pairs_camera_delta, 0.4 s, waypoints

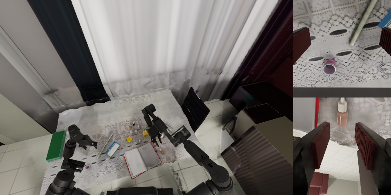R 115 425 1151, 37 85 38, 72 -52 46, 34. L -496 460 1125, 4 68 73, 100 -7 1, 86. Camera 1244, -3 -68 -73

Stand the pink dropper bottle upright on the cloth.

R: position x=+29 y=+75 z=+38 rotation rx=-0.1 ry=+0.1 rz=+0.2 grip=+2 | L: position x=+0 y=+0 z=+0 rotation rx=-0.1 ry=+0.0 rz=+0.0
